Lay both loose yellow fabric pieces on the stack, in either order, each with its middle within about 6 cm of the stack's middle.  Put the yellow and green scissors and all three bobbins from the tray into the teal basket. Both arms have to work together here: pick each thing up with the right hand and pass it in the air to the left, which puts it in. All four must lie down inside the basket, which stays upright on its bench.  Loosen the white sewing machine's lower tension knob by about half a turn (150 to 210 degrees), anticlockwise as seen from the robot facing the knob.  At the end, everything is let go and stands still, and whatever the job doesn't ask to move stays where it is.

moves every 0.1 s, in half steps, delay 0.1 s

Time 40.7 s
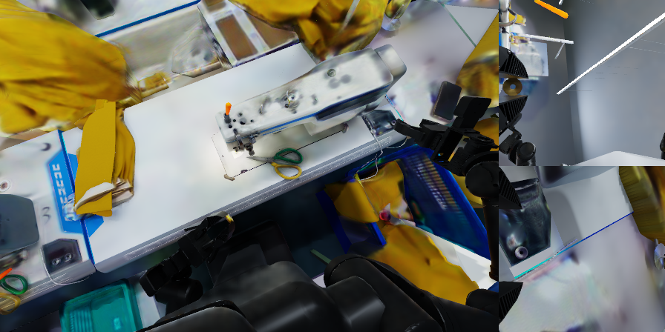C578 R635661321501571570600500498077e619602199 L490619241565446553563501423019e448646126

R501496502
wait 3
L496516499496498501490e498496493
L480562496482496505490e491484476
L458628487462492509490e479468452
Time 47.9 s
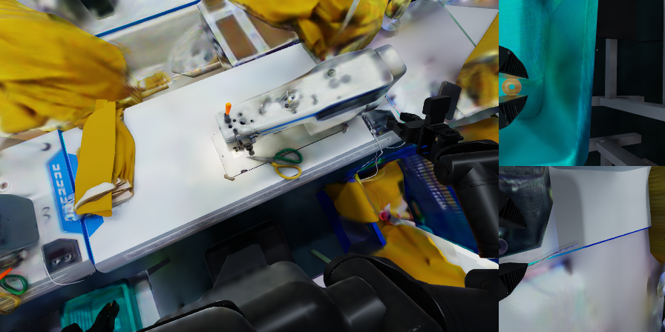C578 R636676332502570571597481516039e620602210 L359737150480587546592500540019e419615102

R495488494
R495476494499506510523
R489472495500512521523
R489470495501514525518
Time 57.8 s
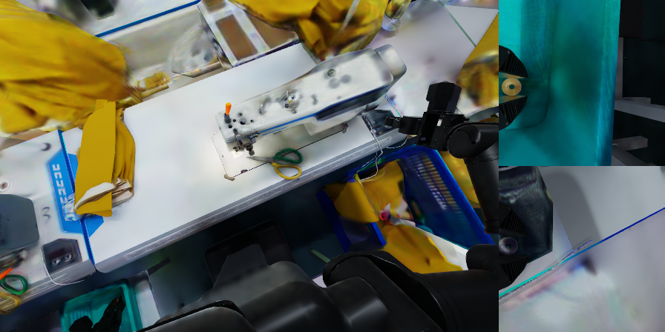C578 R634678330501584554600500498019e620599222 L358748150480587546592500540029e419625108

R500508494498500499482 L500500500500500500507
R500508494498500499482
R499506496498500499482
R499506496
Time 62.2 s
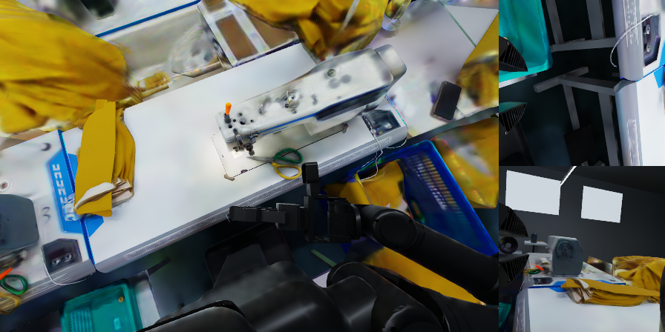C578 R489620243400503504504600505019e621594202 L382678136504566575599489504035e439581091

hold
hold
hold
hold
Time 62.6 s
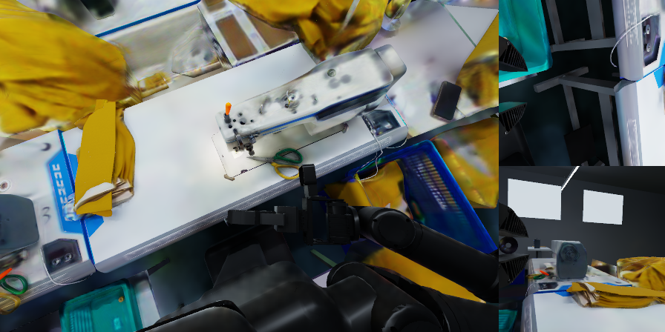C578 R489620243400503503503600503019e621594203 L382678136504566575599489504035e439582091

L511506512503500497500e502508501
L540522541511502491500e508526500
L579540585522506482500e518556501
L617548630533510475500e525582506
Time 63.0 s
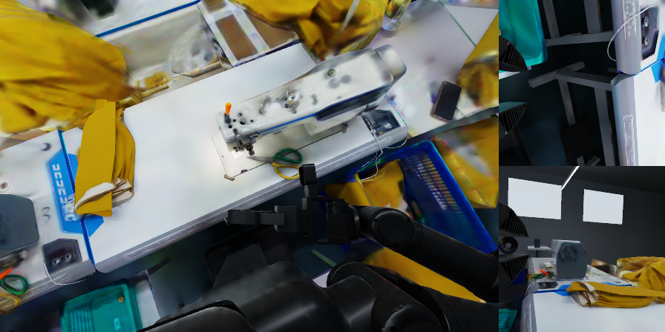C578 R489620243400503503504600504019e621594203 L387681141508562578599484502035e440585091

L644540678545516470500e529604513
L666514716555522465500e532622526
L679476741563528465500e531632541
L685430749568534469500e527636556
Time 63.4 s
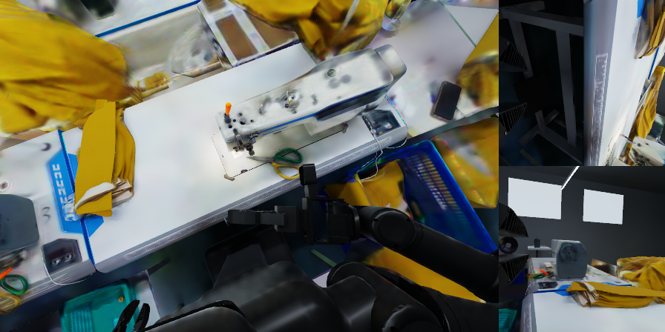C578 R489620243400503503504600504019e621594203 L417687178530530590592465481035e445606095

L686382739571538472500e522632572
L680342710574542477500e518624585
L670318669572544482500e514612592
L652312624569542488500e509596595
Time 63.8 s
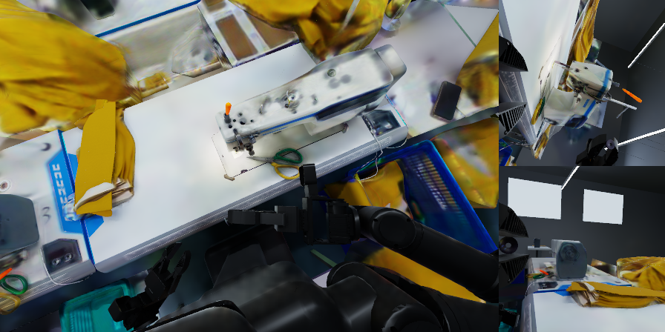C578 R489620243400503503504600504019e621594203 L455662222557479580574470440035e449631109

L630320580561538492500e503578591
L606346543552532495500e501558578
L578384518539524497500e500542561
L546430506523514499500e501524538
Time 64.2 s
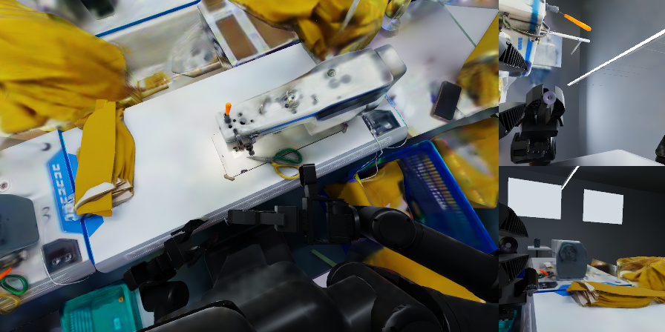C578 R489620243400503503504600504019e621594203 L481627237572448546553498415035e450646125

L518472501511506499500e501510517
L506492502
hold
hold
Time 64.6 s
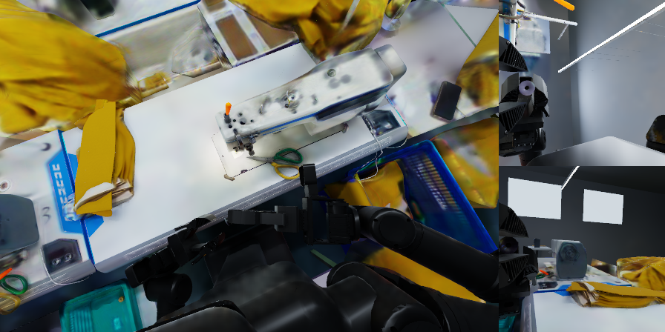C578 R489620243400503503504600504019e621594203 L484623237573446542551502414035e450648129

hold
L510492507
L522486511
L526480512e467506506
L526478512e452508506
L524484505
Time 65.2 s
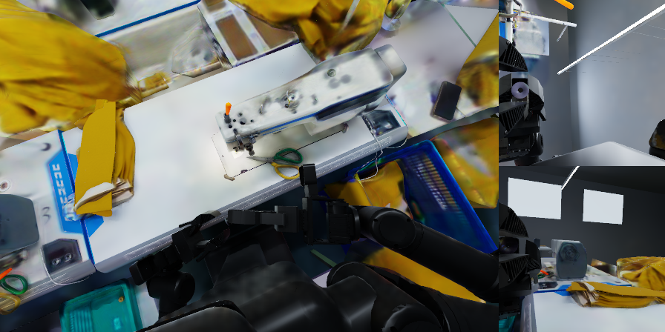C578 R489620243400503503504600504018e621594203 L488620240573446542551501414035e448649130

L518486503
L508494502500502500464e472502504
L504496501500500500464e472502504
L502502499499500502473
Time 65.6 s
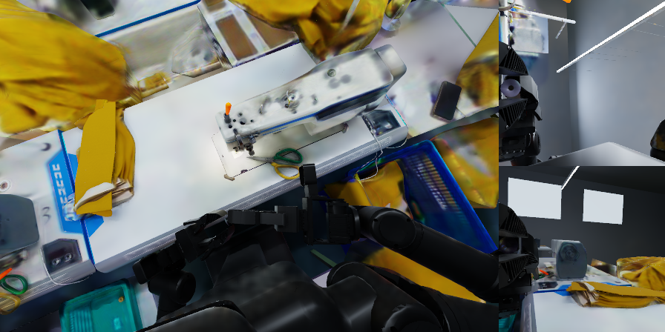C578 R489620243400503503504600504018e621594203 L490618240573446541550502414019e443649131

L502502501500500500481
L500502500500500500481
L500502500500500500481
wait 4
R498500499500500500540
R498500499500500500540
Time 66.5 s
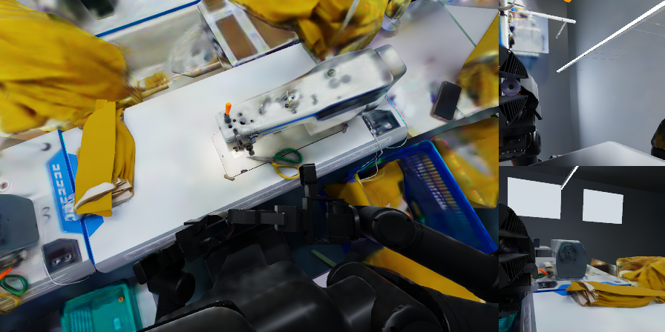C578 R489620243400504503504600504020e621594203 L490619241573446542551502414019e442650131

R500500500500500500540
R500502500500500500536
R499500502500500500524
R500500500499500502514
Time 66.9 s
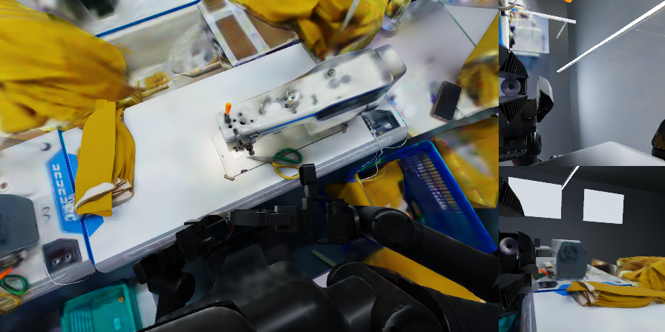C578 R489620243400504503504600504073e621594203 L490619241573446542551502414019e442650131

R500500500500500500505
hold
hold
hold
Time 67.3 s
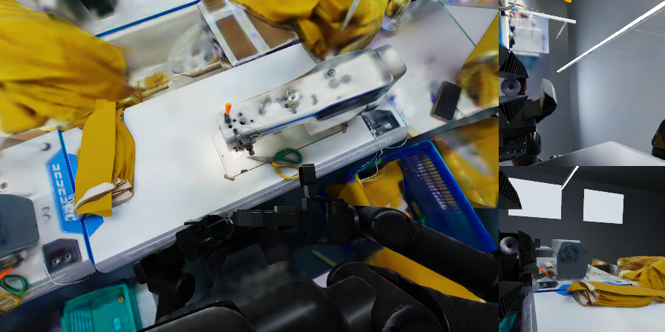C578 R489620243400504503504600504077e621594203 L490619241573446542551502414019e442650131

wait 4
R504510507505502497500e499502498
R518538529514504488500e499506496
R539574562527506473500e498510493
R568606598538510457500e497516491
R603622636546518447500e493520488
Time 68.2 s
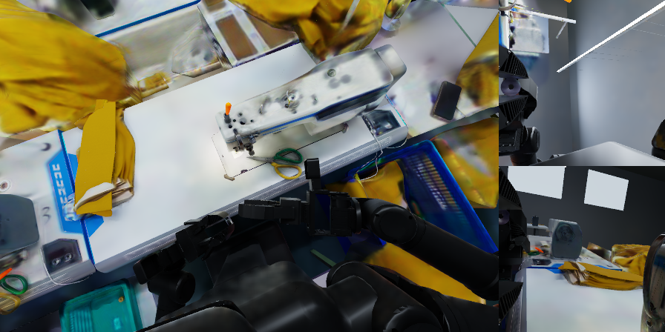C578 R497634254403521508523595522077e621596201 L490619241573446542551502414019e442650131

R645626670548524437500e492522485
R689616690546532431500e492526485
R734594699543540427500e490528484
R771568688535546427500e490530486
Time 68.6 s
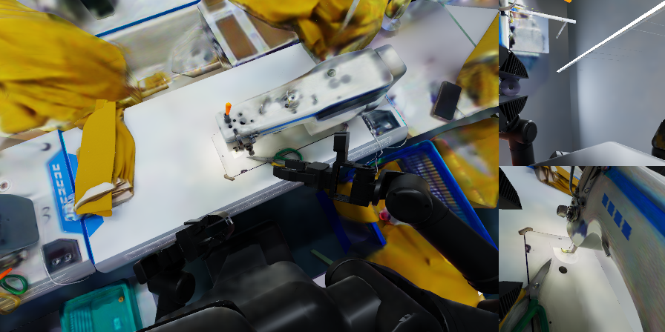C578 R528657285423554535564566539077e619600199 L490619241573446542551502414019e442650131

R796540662527550431500e489530488
R797514623521552439500e489530488
R779498579516550448500e489526488
R740490542510544459500e490522491
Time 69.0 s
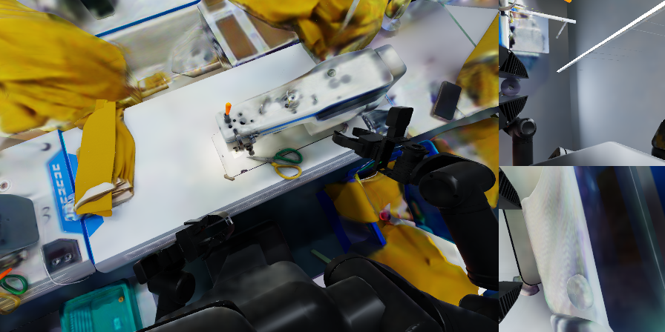C578 R594665317479571568598514515077e617606196 L490619241573446542551502414019e442650131

R684490515505536470500e492518493
R608492502501522484500e495510496
R540496500500508494500e498504499
R510500501
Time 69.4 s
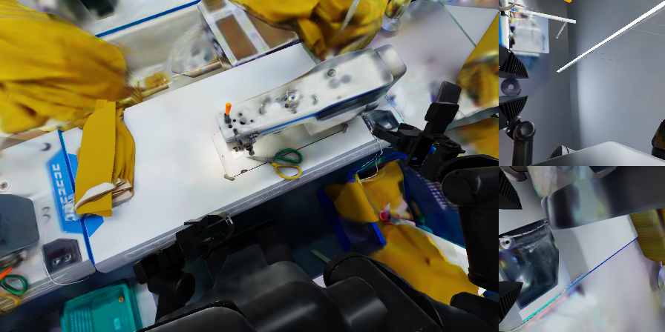C578 R619663319501571571600500498077e616608195 L490619241573446542551502414019e442650131

hold
hold
hold
L496510499496500501490e496496493
L484544499485496502490e491488476
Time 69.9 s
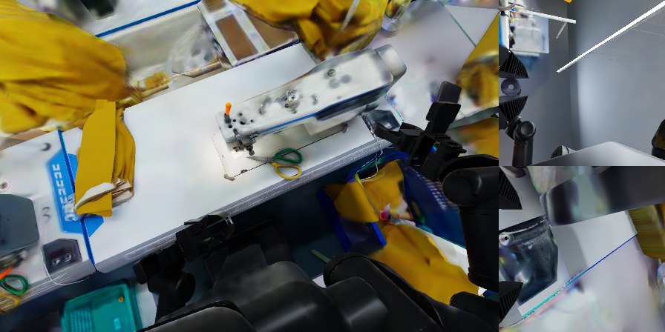C578 R620663319502571571600499498077e616609195 L490619240573446542551501414019e441648129

L464594495469488505490e485472454
L445644483455482509490e477456432
L425680458444480512490e468440421
L405706427436478516490e461422415
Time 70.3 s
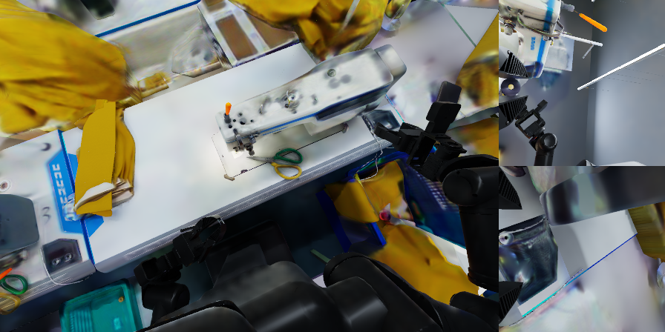C578 R620663319502571571600499498077e616609195 L482640238571461559558485420019e438642121

L388718388431476521490e453406414
L370716349427476526490e446392418
L356698314428480530490e440382431
L344668291431484533490e432378448
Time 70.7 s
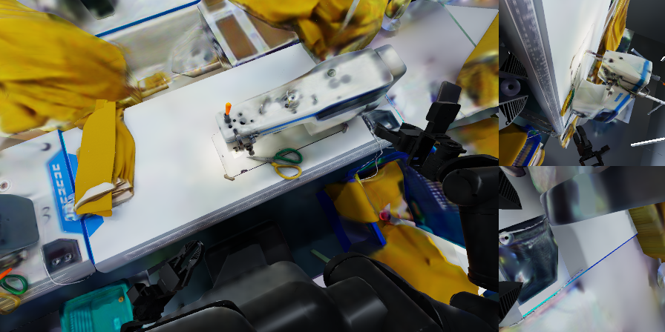C578 R620664319502571571600499498077e616609195 L454687209560512579576461449019e426621104

L335634282434488536490e426376467
L332598285438492538490e426382483
L335562303447498538490e427392500
L343534329455502536490e429408514
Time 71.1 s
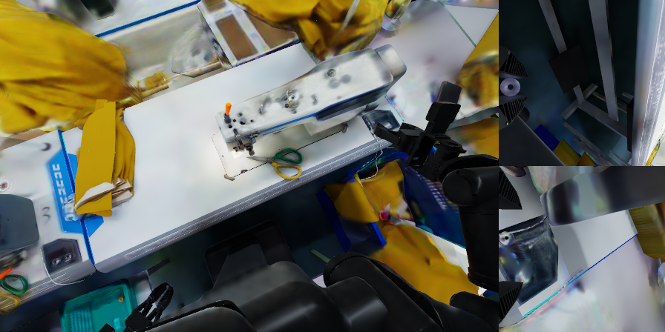C578 R620664319502571571600499498077e616609195 L419708168545558568589466470019e412599100

L355516359463504533490e434424524
L377506391469506526490e444442527
L399498421477506520490e454458526
L426496448485504516490e466472521
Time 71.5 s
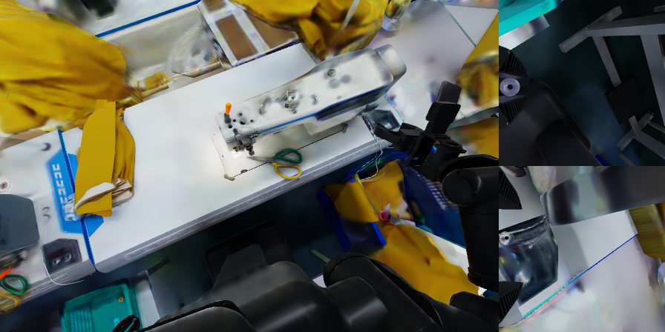C578 R620664319502571571600499498077e616609195 L394710146533579552594478473019e400586104

L457498470491504510490e481484515
L483498486e492494506
L493500496
hold
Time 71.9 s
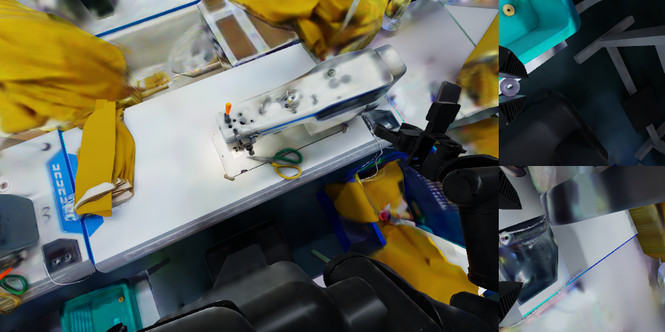C578 R620664319502571571600499498077e616609195 L388710142531582548594481472019e398583106

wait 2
L489504496499496504490e506502495
L458518495496484511490e522514484
L423534491496468520490e544532472
L402548491497456524490e561554466
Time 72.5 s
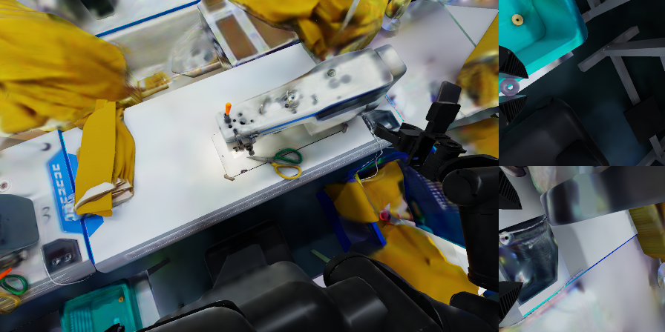C578 R620664319502571571600499498077e616609195 L380713141519585549598488483019e402587103

L404560487497448524490e572574470
L419570492498444520490e575590479
L444578499501444511490e573600493
L469576511503450503490e565598505
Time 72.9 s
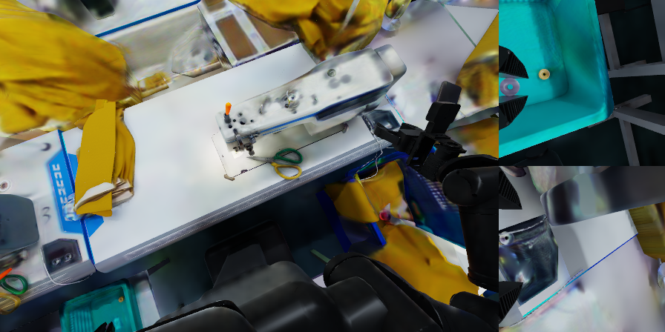C578 R620664319502571571600499498077e616609195 L364728137489587547598501522019e415601099

L486566519504462501490e550580513
L496542520504476501490e529552513
L499518510502490501490e511522505
L501506502
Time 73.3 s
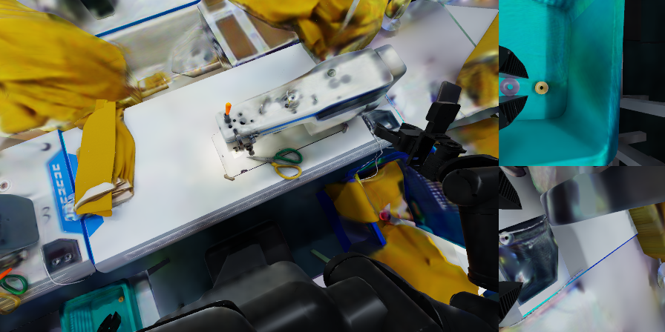C578 R620664319502571571600499498077e616609195 L362736140480586546592500539019e423613100

hold
hold
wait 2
R491508501500498506461
R484518504498496512461
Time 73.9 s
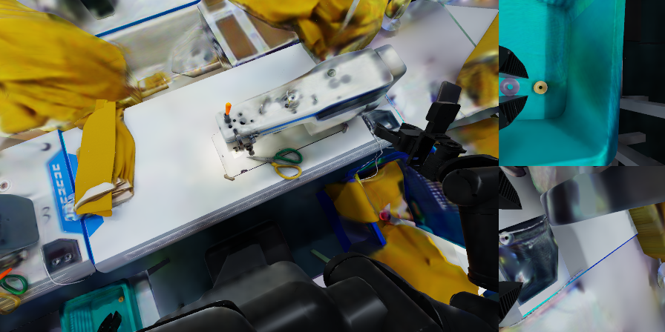C578 R619664319500571571600501499071e616609196 L362737140480586546592500540019e423614100

R489514503500498508468
R488512505500498506486
R481518507499496510500
R488514505498496508500
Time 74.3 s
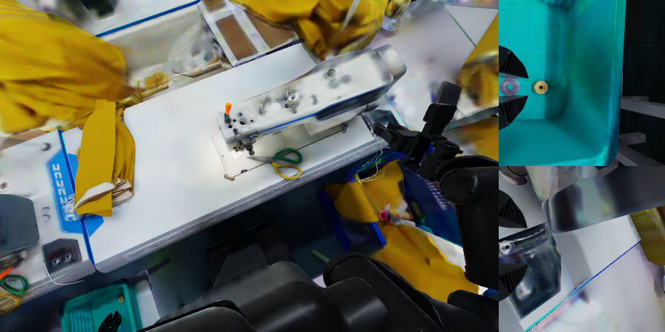C578 R617667319495571570600507500039e616610196 L362737140480586546592500540019e423614100

R488512505500496508500
R484516505501496511500
R489514503500498506500
R488514505498496506500
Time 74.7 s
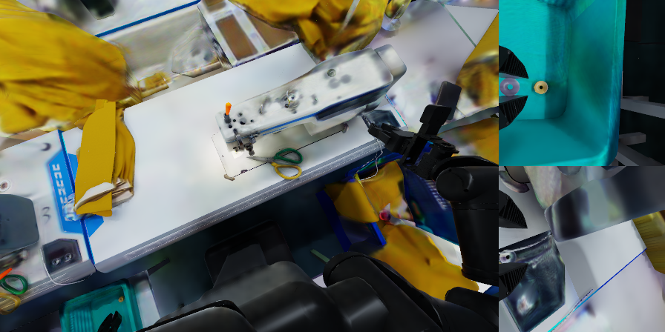C578 R614670320489571570599513503039e616610198 L362737140480586546592500540019e423614100

R483518507499494510500
R488514505500496508500
R496514501
R499516504
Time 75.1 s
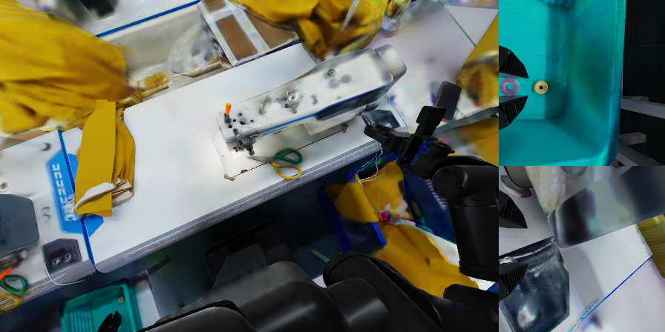C578 R612674321483570569598518505039e616611199 L362737140480586546592500540019e423614100

R498518501
R498514501
R498510501
R500510500
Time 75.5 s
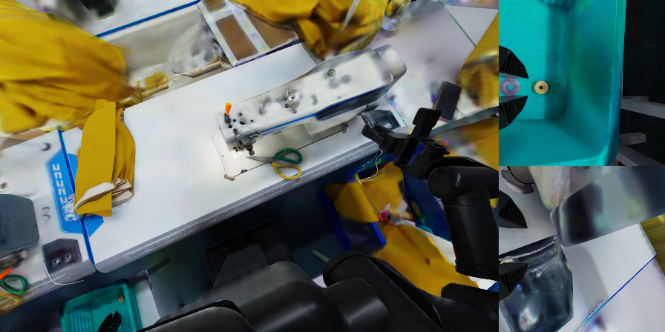C578 R612676321483570569598519505039e615612199 L362737140480586546592500540019e423614100

R499510498
R499508496
R505508497
R510508501
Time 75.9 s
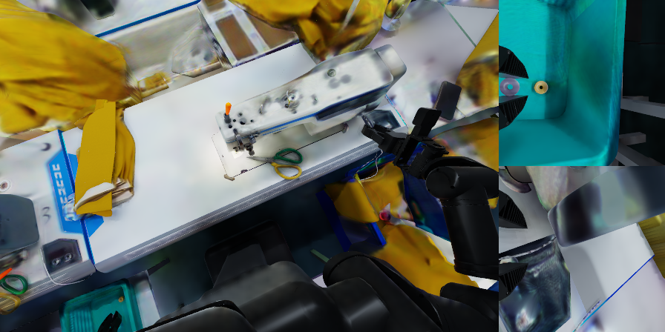C578 R612676322482569570598519506039e615612200 L362737140480586546592500540019e423614100

R515508500
R516508501
R516508501
R518508501
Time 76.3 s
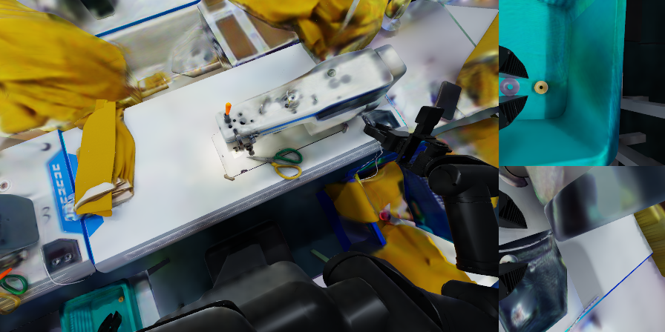C578 R614676323482569570598519506039e616611201 L362737140480586546592500540019e423614100

R518508501
R518508501
R516508501
R516508501
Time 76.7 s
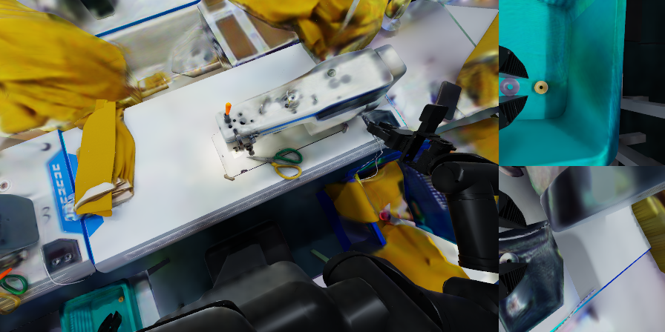C578 R617676325482569570598519506039e616611203 L362737140480586546592500540019e423614100

R516508501
R516508501
R511496499
R504484495
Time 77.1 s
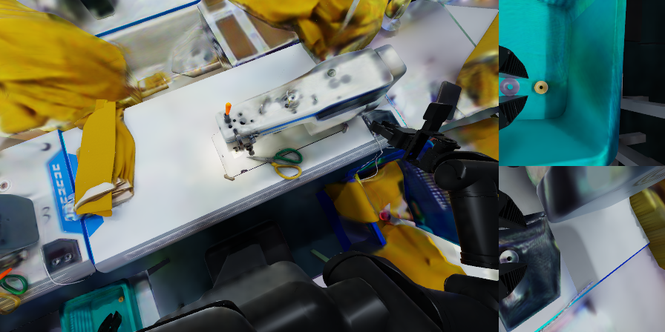C578 R620676325482570569598519506039e617610204 L362737140480586546592500540019e423614100

R508474494500500487523
R515464500505500478523
R513464500506498475518
R513464498504498474507
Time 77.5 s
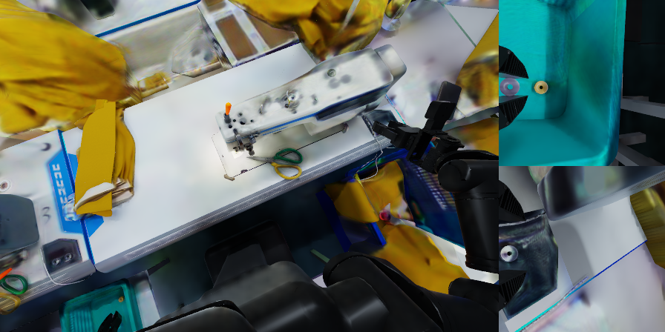C578 R622672324492571570600506506060e617608202 L362737140480586546592500540019e423614100

R507476498502498486500
R502486501
R504496501
R501494502
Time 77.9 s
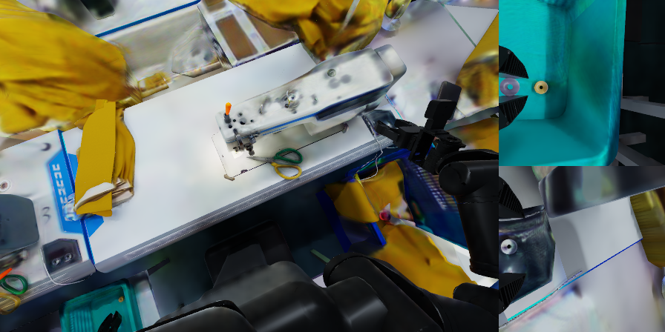C578 R623670324495571570600500507061e617607201 L362737140480586546592500540019e423614100

R501494502
R501494502
R501494502
hold
hold
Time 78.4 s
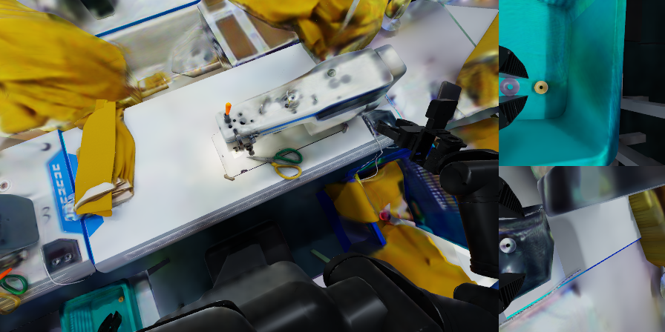C578 R623669324496571570600500506061e617607201 L362737140480586546592500540019e423614100

hold
hold
R499506502500500500468 L500512500
R499514504500500500468 L500524500
R499516502500500500476 L499518502
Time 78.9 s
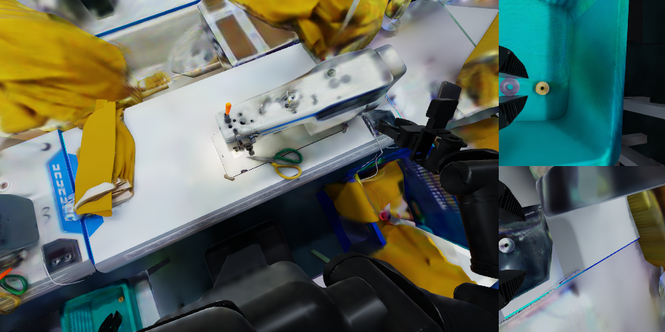C578 R623669325496570571600500506038e617607201 L362739140479587546592501540019e423616101

R498518501500500500491 L499516502
R499520502 L499522502
R498524501 L501524502
R498524501 L501522502
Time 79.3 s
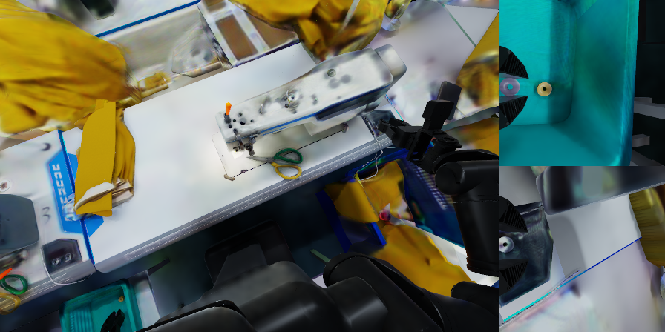C578 R624672325496570571600499506030e617608202 L362743140479587546592501540019e423620103

R498526501 L501518502
R498530499 L501516502
R497530497 L501514502
R497526497 L499512502
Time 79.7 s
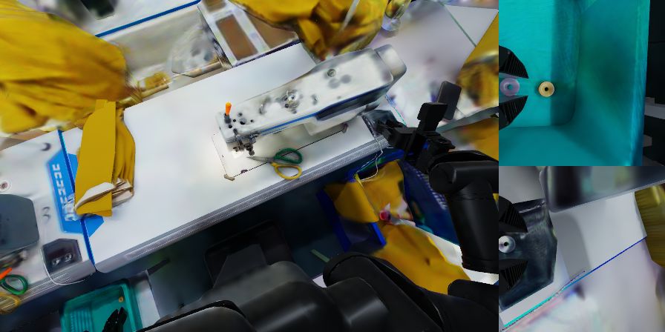C578 R623676326496570571600499506030e617609202 L362747140479587546592501540019e422623106

R499520498 L499508502
R499516498 L501504502
R499510498498500501470 L501502502501500498517
R496508499498500501470 L501500502501500498517
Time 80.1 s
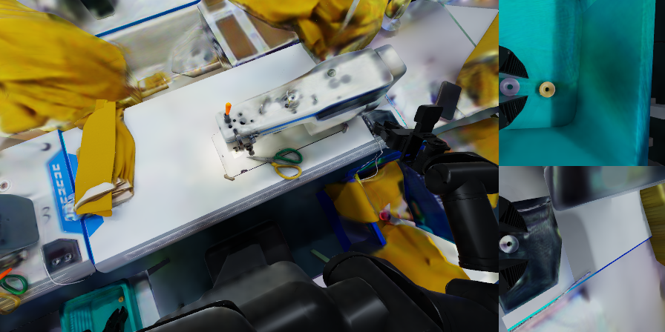C578 R624678326496570571600500506021e617610203 L362748140480587546592500540020e422624106

R498506499498500499479 L499498502500500500515
R499506498500500500482 L499498502500502500506
R499506498500500500482
R497506497498500501482
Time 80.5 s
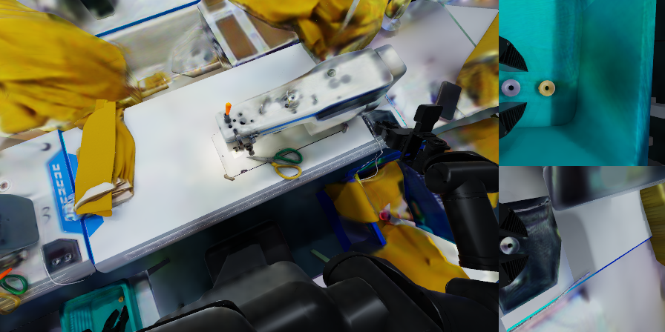C578 R623678326496570571600499506019e617610203 L362748140480587546592500540035e422624107

R499506498
R501504498
R501474496 L500454500
R501444496 L500408500
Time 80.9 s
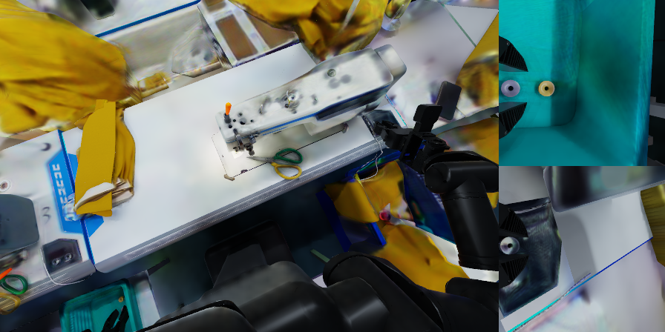C578 R623678325495572570600501506019e617610201 L363745140481587546592499540035e422620104

R481422488511498499490 L496386499
R460422473517496499490 L499386498
R447430461516496501490 L516394495508508500500
R446424465518496501490 L530402490515516500500
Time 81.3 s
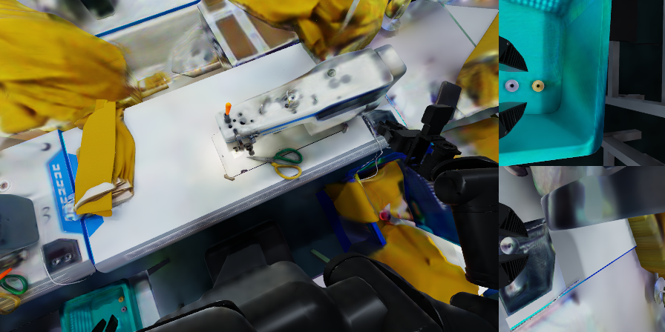C578 R617666320494567574600500508019e615609194 L363725141481586548592499538035e424604096

R447424463518496501490 L539410481515516498500
R449426461518496501490 L534410485517518499500
R449426461518496501490 L536410486517518499500
R447426461516496501490 L534410485517516499500
